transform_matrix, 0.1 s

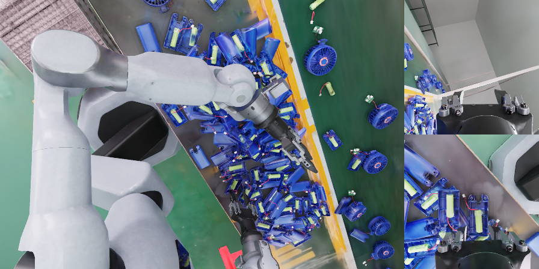R 264 -200 56, 11 11 -99, -74 68 0, 43. L 486 -41 243, 32 -92 23, -28 14 95, 59. Camera 320 470 753, -8 -48 -87, 89 -43 16
right matrix: -0.669 -0.736 0.107 0.264 -0.727 0.677 0.113 -0.200 -0.156 -0.002 -0.988 0.056; gripper: 0.043
left matrix: 0.905 -0.283 0.319 0.486 0.367 0.138 -0.920 -0.041 0.216 0.949 0.229 0.243; gripper: 0.059

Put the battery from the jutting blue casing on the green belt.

right matrix: -0.669 -0.736 0.106 0.264 -0.727 0.677 0.114 -0.200 -0.156 -0.001 -0.988 0.056; gripper: 0.042
left matrix: 0.904 -0.284 0.320 0.487 0.368 0.138 -0.919 -0.040 0.217 0.949 0.229 0.244; gripper: 0.060
